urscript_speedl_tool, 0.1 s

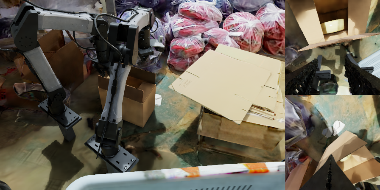R 6 633 871, 1 99 12, 30 11 -95, 0. L -153 624 731, 6 100 -7, 79 -9 -60, 66. Camera 929, 0 71 70, 100 0 0

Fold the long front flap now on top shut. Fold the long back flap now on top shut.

speedl(in_tool([0.000, 0.000, 0.000, 0.04, 0.01, 0.01]), a=5) # right
rq_move(255) # right
speedl(in_tool([0.000, 0.000, 0.000, 0.00, 0.00, 0.00]), a=5) # left
rq_move(75) # left
